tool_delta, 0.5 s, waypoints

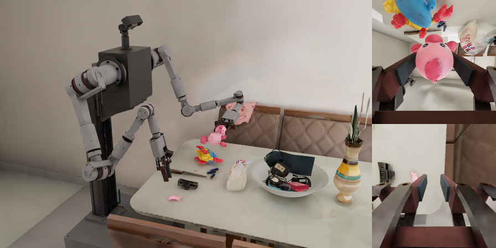R -82 758 1400, 23 97 -9, -34 -1 -94, 27. L 200 754 1937, -47 29 -83, 87 0 -49, 64. Camera 926, 0 34 94, 100 0 0

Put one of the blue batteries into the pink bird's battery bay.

R553391560525499439499 L500500500500500500458
